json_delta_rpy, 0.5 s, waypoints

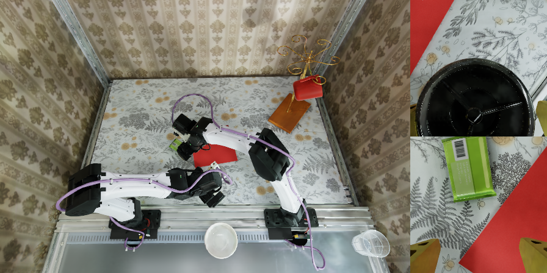R 280 90 60, 19 24 -95, 72 -69 -3, 70. L 109 2 81, 32 -39 -86, -78 -63 -1, 93. Camera -160 6 933, 50 2 -87, 0 -100 -2

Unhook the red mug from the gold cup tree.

{"right": {"position": {"x": 30.9, "y": -60.3, "z": 81.9}, "rotation": {"roll": 14.7, "pitch": -7.4, "yaw": -27.3}, "grip": 0.78}, "left": {"position": {"x": 8.3, "y": -5.2, "z": -7.8}, "rotation": {"roll": -0.7, "pitch": -0.1, "yaw": 0.3}}}
